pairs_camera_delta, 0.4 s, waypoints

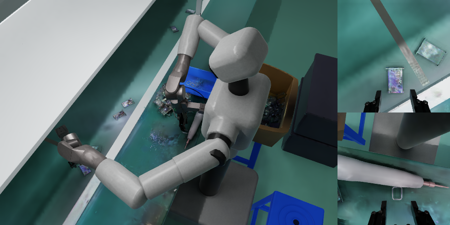R 83 68 1399, 21 61 77, -21 79 -57, 42. L -409 230 1253, -16 37 91, 80 -49 34, 50. Camera 1236, 0 -58 -81

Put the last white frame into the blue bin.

R: position x=+7 y=+25 z=+33 rotation rx=+0.1 ry=-1.7 rz=-2.2 | L: position x=+0 y=+0 z=+0 rotation rx=+0.0 ry=+0.1 rz=-0.1 grip=-1
